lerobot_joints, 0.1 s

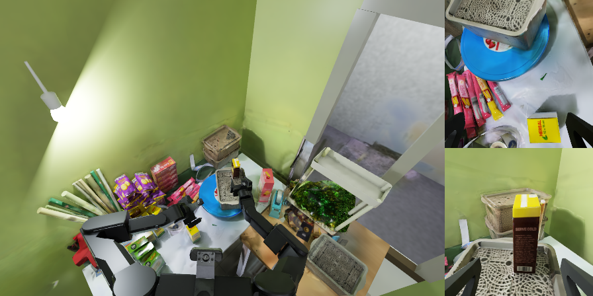R joints -39 25 55 -82 -45 -29 3, 616 -129 253, 97 23 -7, 23 -97 0, 77. L joints 60 -46 -81 122 49 16 -57, 405 92 274, 51 -40 -76, -82 -51 -28, 95. Camera -108 -43 1290, 68 1 -73, 3 -100 1
{"right_j1.pos": -38.7, "right_j2.pos": 25.4, "right_j3.pos": 55.1, "right_j4.pos": -82.3, "right_j5.pos": -45.0, "right_j6.pos": -28.8, "right_j7.pos": 3.3, "right_grip.pos": 77, "left_j1.pos": 60.3, "left_j2.pos": -46.4, "left_j3.pos": -80.7, "left_j4.pos": 122.3, "left_j5.pos": 49.4, "left_j6.pos": 15.8, "left_j7.pos": -57.4, "left_grip.pos": 95}

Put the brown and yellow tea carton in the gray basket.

{"right_j1.pos": -41.1, "right_j2.pos": 20.3, "right_j3.pos": 54.2, "right_j4.pos": -69.9, "right_j5.pos": -45.7, "right_j6.pos": -24.7, "right_j7.pos": -3.3, "right_grip.pos": 78, "left_j1.pos": 60.3, "left_j2.pos": -46.4, "left_j3.pos": -80.7, "left_j4.pos": 122.3, "left_j5.pos": 49.4, "left_j6.pos": 15.8, "left_j7.pos": -57.4, "left_grip.pos": 96}
